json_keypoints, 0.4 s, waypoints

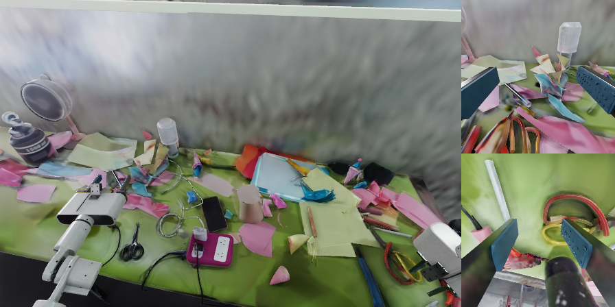R 277 -540 62, 5 -7 -100, 97 26 3, 51. L 579 412 146, 99 0 -13, 0 -100 -1, 94. Base. Camera 56 -1 730, 75 0 -66, 0 -100 0
{"right": {"points": [271.7, -532.4, 181.4, 243.3, -549.5, 60.8, 311.5, -531.1, 62.8]}, "left": {"points": [460.2, 412.2, 161.2, 579.0, 355.0, 145.2, 579.4, 469.0, 146.4]}, "base": [0.0, 0.0, 0.000]}

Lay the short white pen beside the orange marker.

{"right": {"points": [227.6, -534.5, 179.0, 195.2, -548.5, 59.0, 260.5, -522.4, 59.0]}, "left": {"points": [460.4, 412.0, 161.0, 579.3, 354.9, 145.0, 579.6, 468.9, 146.1]}, "base": [0.0, 0.0, -0.001]}
